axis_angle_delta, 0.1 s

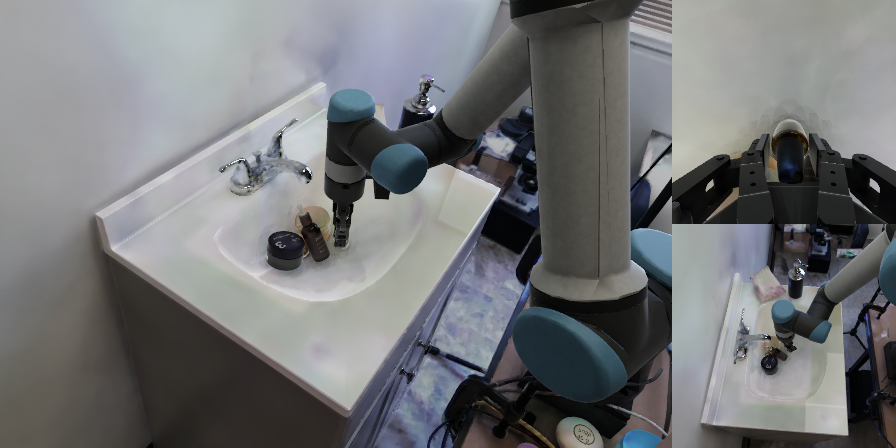R 474 -64 -78, -5 -5 -100, -55 84 -2, 35. Camera 160 592 603, 33 -66 -67, -83 -54 13

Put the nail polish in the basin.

position: -0.1 -0.1 -0.1; rotation: -0.99 0.03 -0.11 0.2; gripper: 4.7
